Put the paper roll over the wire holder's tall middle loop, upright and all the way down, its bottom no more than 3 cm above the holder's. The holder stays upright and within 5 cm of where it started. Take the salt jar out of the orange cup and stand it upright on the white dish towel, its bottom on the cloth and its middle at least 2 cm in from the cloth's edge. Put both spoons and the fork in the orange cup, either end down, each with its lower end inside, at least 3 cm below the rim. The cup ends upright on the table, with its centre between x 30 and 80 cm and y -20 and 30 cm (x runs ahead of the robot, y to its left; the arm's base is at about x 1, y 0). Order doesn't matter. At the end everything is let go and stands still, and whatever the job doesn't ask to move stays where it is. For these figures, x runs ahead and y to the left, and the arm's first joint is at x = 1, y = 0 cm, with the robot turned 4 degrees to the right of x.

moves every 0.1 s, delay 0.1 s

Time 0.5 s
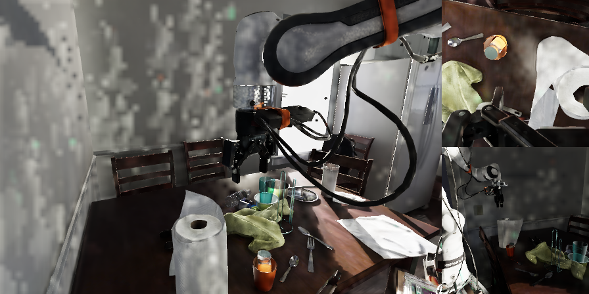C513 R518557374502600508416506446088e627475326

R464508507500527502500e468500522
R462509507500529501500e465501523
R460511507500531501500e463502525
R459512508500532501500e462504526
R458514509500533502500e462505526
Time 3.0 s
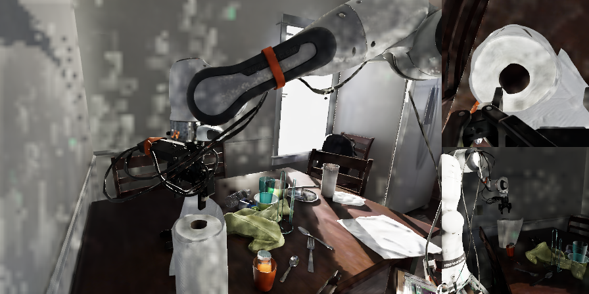C513 R481575378499600500423499564088e596482349

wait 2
R502500499
R502499499
R502499500
R502499500
R502499500
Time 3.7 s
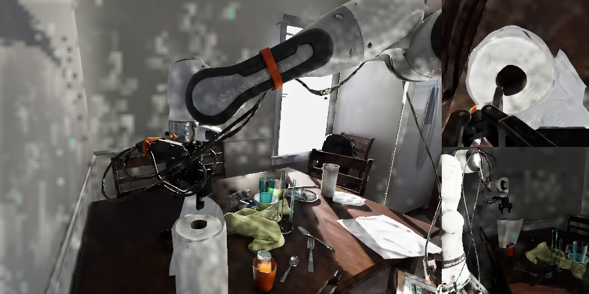C513 R480576378499600500423499564088e595482349

hold
hold
hold
R500510500500500500471
R498520500500500500471
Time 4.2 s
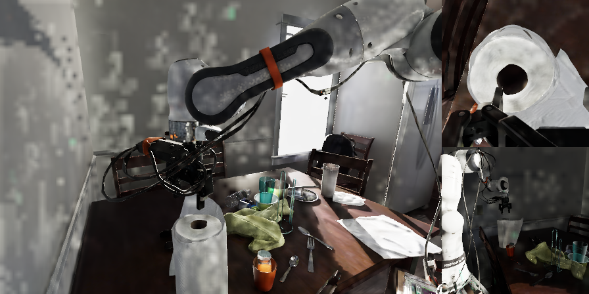C513 R481576378500600500423500564081e594483350

R497529500500500500474
R496535499500500500484
R496536498500500501493
R496534498
R497530497
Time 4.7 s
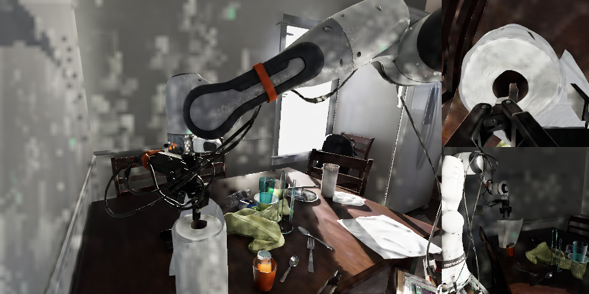C513 R480586379502600499423502564060e592485352

R498527497
R499524497
R499522497
R499515498502500502460
R499510498502500502460
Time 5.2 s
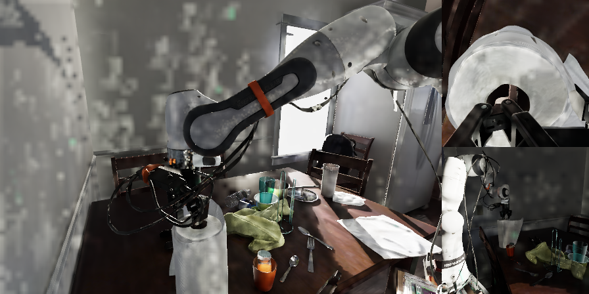C513 R480593379502600499423502564057e590486354

R499506498501500502460
R499504498501500502460
R499504498501500502461
R501504498501500502469
R502504498501500501470
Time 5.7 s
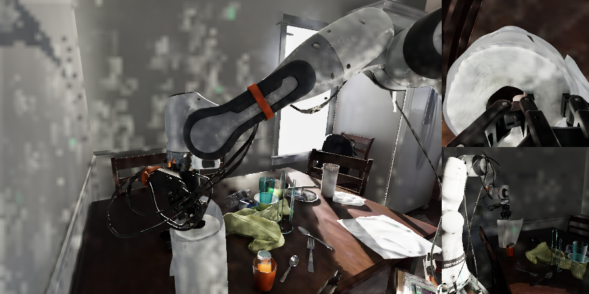C513 R479593378501600500423501564029e589486354

R502504499501500501470
R502490500500497500470
R501475501500493500490
R503451502501488500490
R504427503501483499490
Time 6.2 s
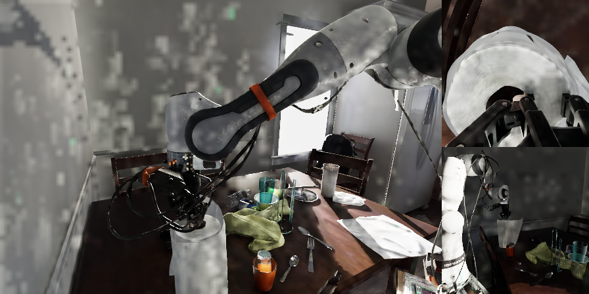C513 R479591378500600501421499561029e591485352

R509410506501481498490
R508426503500485498490
R510426503499485498490
R515428506498483498490
R518422511498480497490
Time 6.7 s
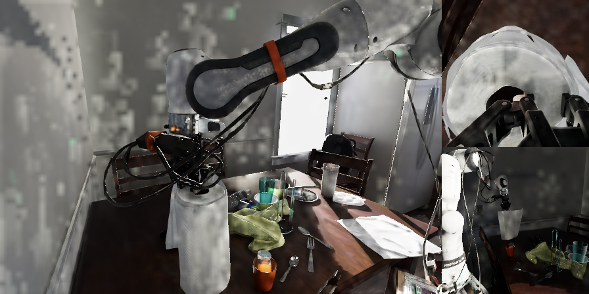C513 R482567381500600506411497545029e597481347

R524417517498479498490
R529415519499478498490
R535420523499478498490
R540425526499478497490
R542436527499480498490
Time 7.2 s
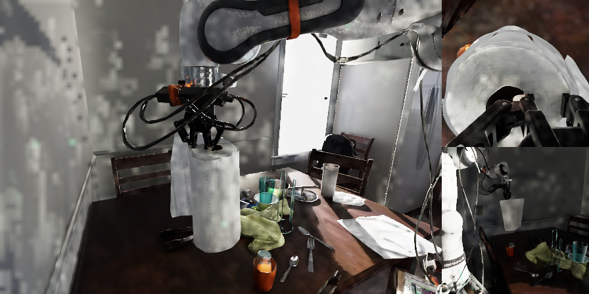C513 R491540391500599511402498522029e604478344

R542445527499482498490
R540456525499485498490
R538463523498486498490
R537468521498487499490
R537471521498488499490
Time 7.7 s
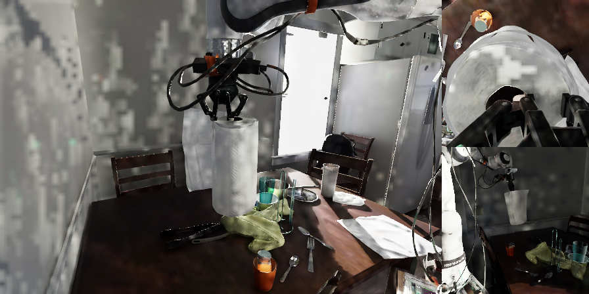C513 R504527404500599514400499505029e611476341

R539474522499488499490
R541476521499489499490
R542480521499489499490
R543483520499490499490
R543485520499490500490
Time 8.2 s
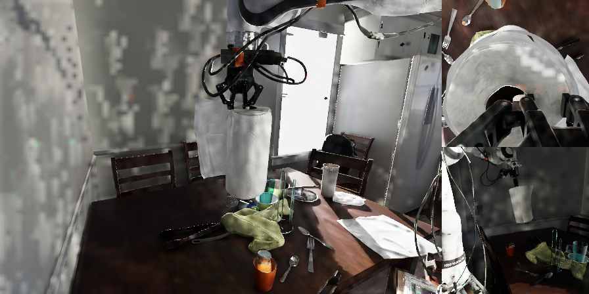C513 R518520417499599517400500494029e616475339

R542487521499491500490
R541489522500491501490
R539490523500491501490
R538492523501491502490
R538493523501491502490
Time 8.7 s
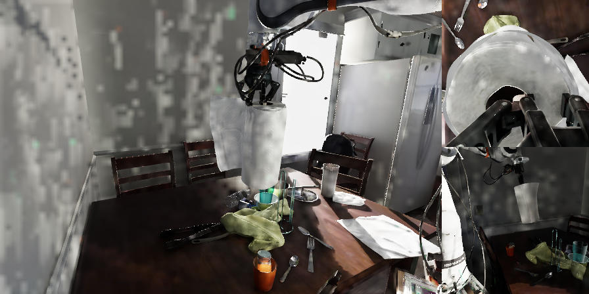C513 R533518429499598519401501487029e620475337

R538494523501491502490
R538494523501492502490
R537494523501492502490
R537494523501492502490
R536493523501492502490
